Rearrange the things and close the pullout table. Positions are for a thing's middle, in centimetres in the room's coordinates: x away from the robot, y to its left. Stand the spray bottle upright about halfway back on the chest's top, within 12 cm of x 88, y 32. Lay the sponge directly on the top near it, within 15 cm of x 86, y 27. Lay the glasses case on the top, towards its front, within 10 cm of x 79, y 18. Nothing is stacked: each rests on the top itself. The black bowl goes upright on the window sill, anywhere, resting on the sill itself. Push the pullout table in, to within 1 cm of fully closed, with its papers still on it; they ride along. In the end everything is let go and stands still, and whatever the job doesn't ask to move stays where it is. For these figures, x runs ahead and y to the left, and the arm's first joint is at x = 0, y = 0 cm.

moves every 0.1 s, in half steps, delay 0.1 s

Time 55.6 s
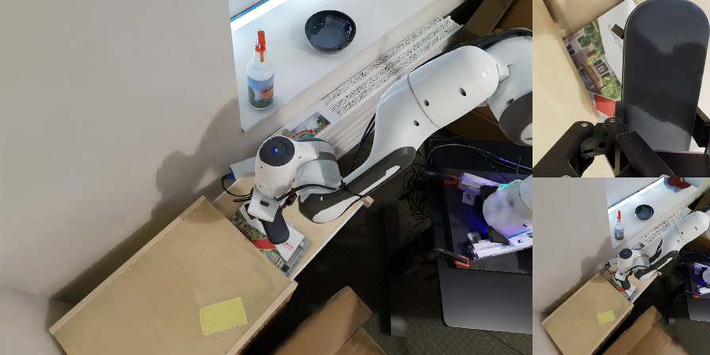C564 R508745337498600498592503538061e611618349

R460514448505480496490
R459516444505480496490
R457518441506480495490
R451518432506478495490
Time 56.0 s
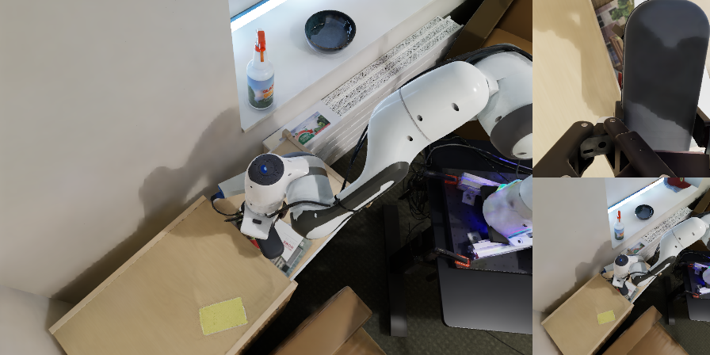C564 R503746327498600498588503546061e607623345

R459516446505480496490
R456522443505480496490
R455526441505480496490
R452528440505478496490
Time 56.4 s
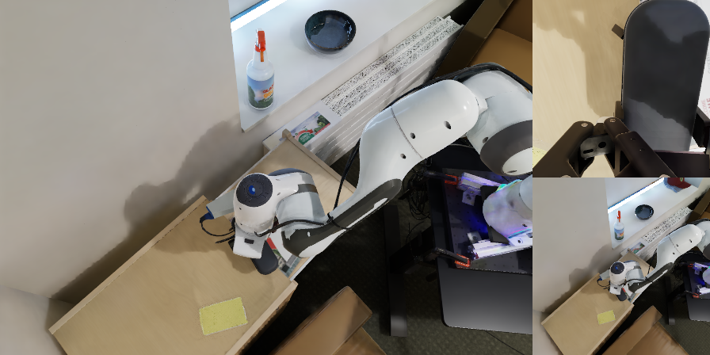C564 R498747316499600498584503554061e604630340

R458540447505482496490
R463552458505484497490
R474562477507488497490
R481566493507492497490
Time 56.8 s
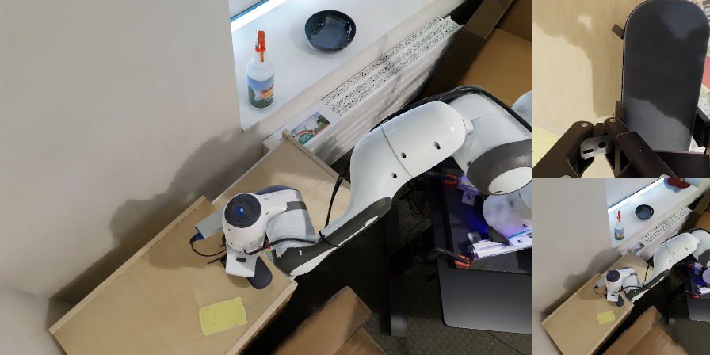C564 R493752307499600497580503560061e601638336

R488558503507494497490
R491548509507496497490
R492532510507496497490
R493518510505496497490
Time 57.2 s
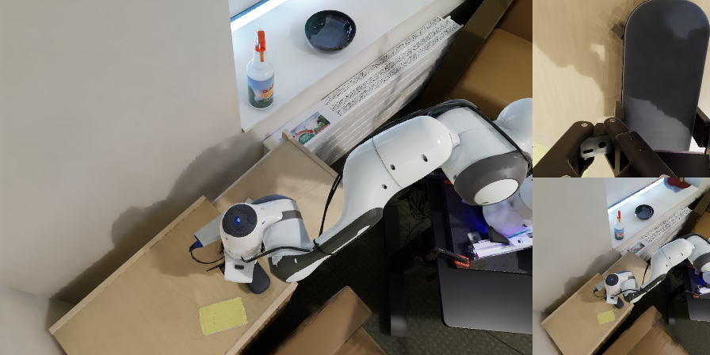C564 R492759307499600497580502560061e600645335

R495510509507494497523
R500510509507494497523
R502510508507496497523
R502510508507496497517
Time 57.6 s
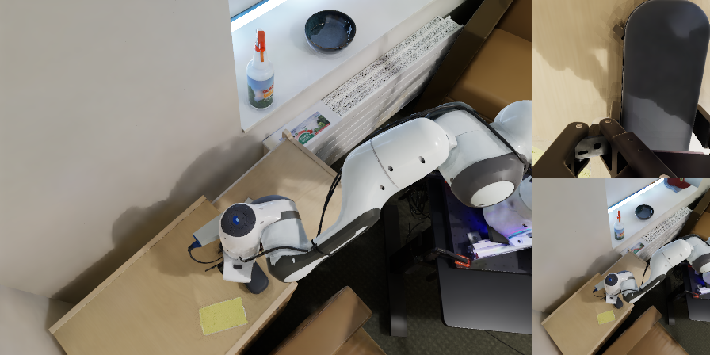C564 R491759307499600497579502561076e599646335

R502482508507496497513
R501450506505496497506
R500426504504498498505
R503408505
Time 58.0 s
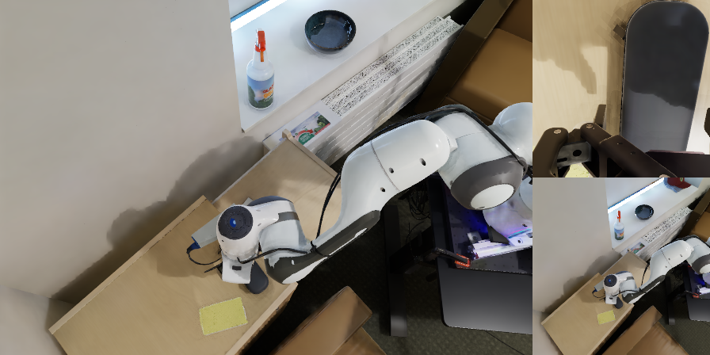C564 R490756307500600499579501562089e600646334

R509424505
R512448503
R518474501
R522492499
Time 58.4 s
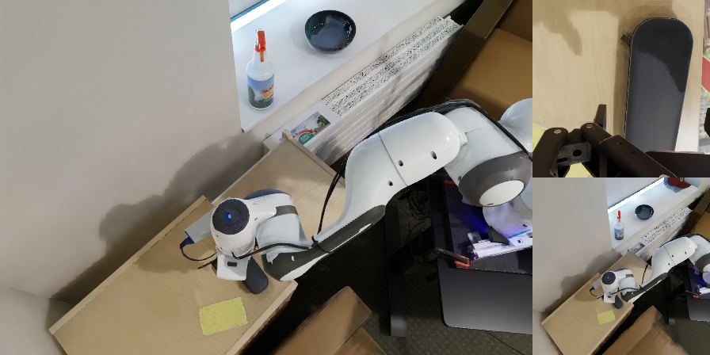C564 R489747308499600501578500562089e600642334

R522496499
R522496499
R520494500
R517494499
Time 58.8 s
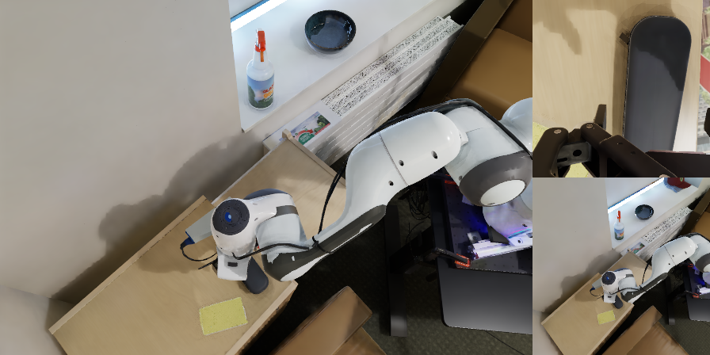C564 R490747308500600501578499562089e601641334

R513494500
R510498502
R504500500
hold
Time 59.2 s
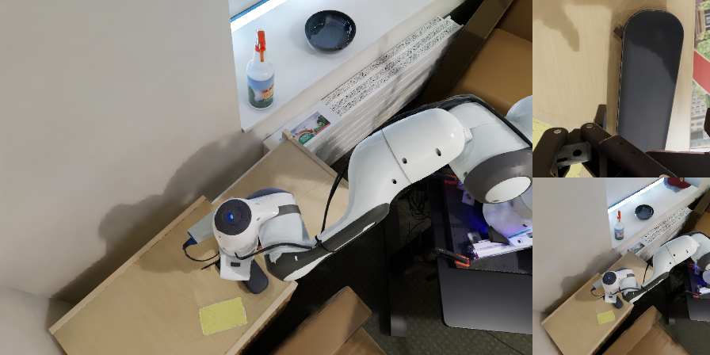C564 R492746308501600501578498562089e601639334

R497504497
R494504496
R493502494
R491502495
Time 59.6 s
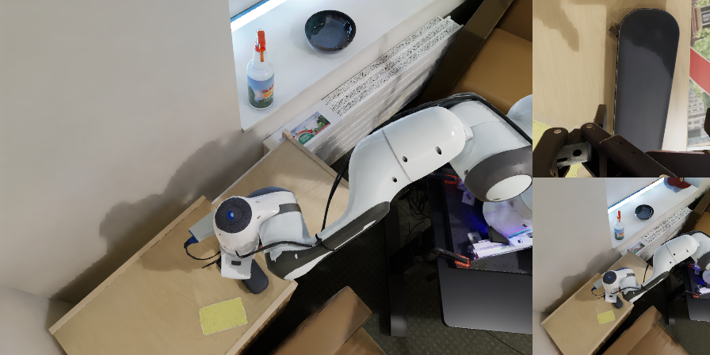C564 R492746308502600501578498562089e601639335

R494502496
R495502498
R495504498
R497504499
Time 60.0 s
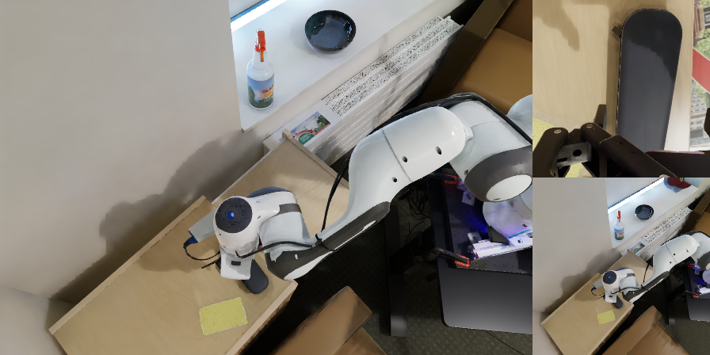C564 R492746308501600500578499562089e601638335

R497504499
R504484522496508502500
R509466549492514502500
R522438585485526500500
R534412612482532499500
R546394627479538499500
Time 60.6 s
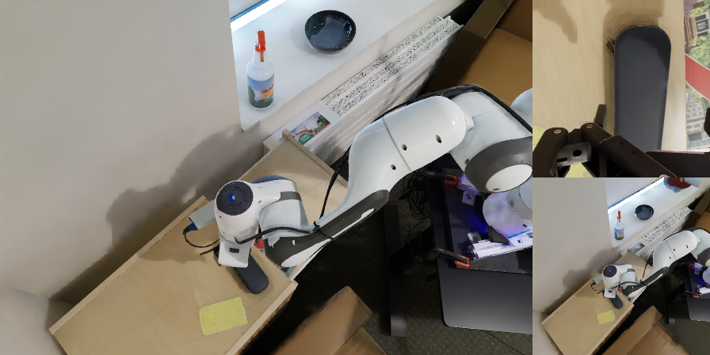C564 R491742317499600493584505554089e603633341

R554386629479538499500
R560388624479538497500
R562392619479538497500
R562396615479538499500
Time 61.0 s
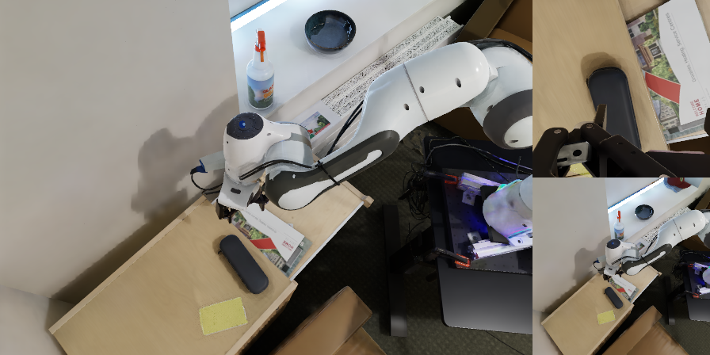C564 R494726337496598481593510534089e610620354

R559398614479538499500
R559398612479538497500
R557398613479538497500
R557398613478536495500
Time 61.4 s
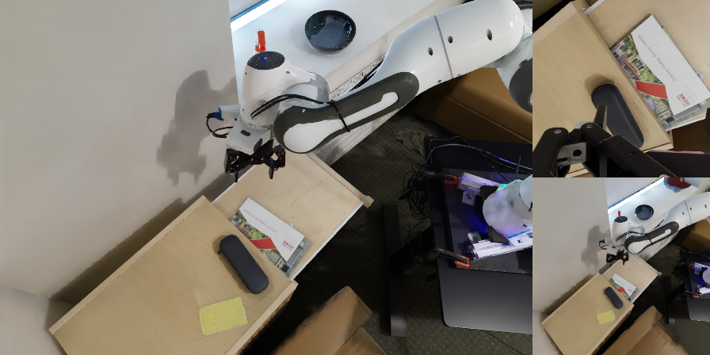C564 R499711356490595471598514512089e620611363

R558396610476536496500
R555396609476536496500
R552396608476538496500
R552396606476538496500
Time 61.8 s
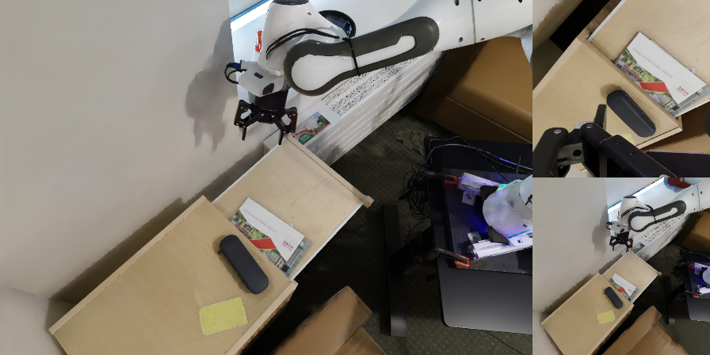C564 R504697376482591462598515490089e628604369

R549396605475538494500
R547394606475538494500
R542392609473540495500
R537390613473540495500
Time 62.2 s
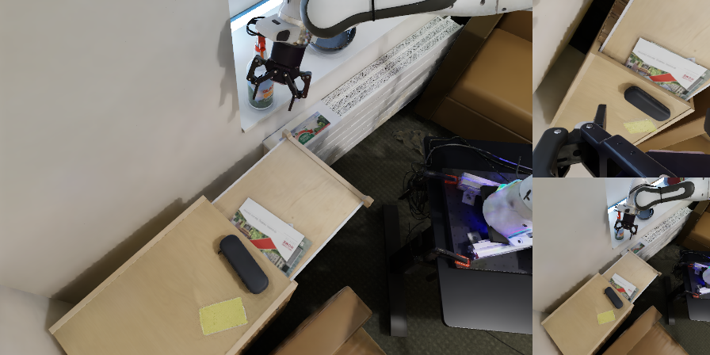C564 R510683393473586456594513468089e635601374

R536392616473538495500
R529410606476534496500
R522426595479532497500
R517442585481528498500
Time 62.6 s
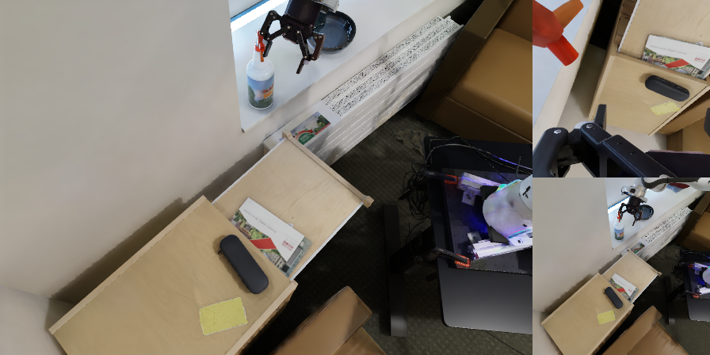C564 R515670412463580452586509449089e640600378

R510460559485520496500
R506478561484520499500
R503492569482524499500
R503500582481528502500
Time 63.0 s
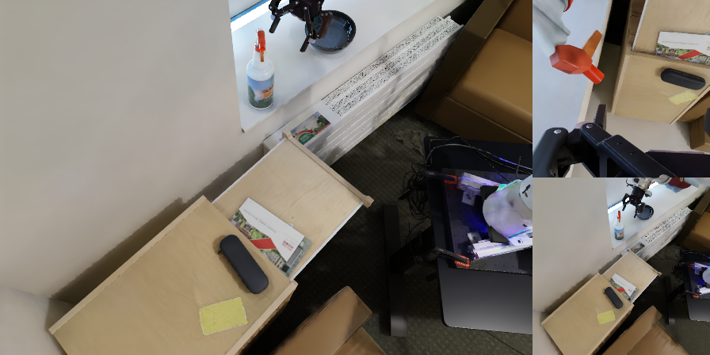C564 R517665421457576452578506438089e642601381

R501516592480530505500
R494530596483532506500
R488540594484532508500
R485532567489522505500
